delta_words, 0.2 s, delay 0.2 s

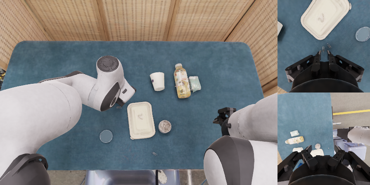R 248 550 66, 0 100 1, -11 1 -99, 85. L -93 808 282, 0 100 -1, -65 -1 -76, 22. Camera 859, 1 93 36, 100 -1 0

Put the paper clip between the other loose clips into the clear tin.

L right 3 down 10 away 4 cw 2 open 1
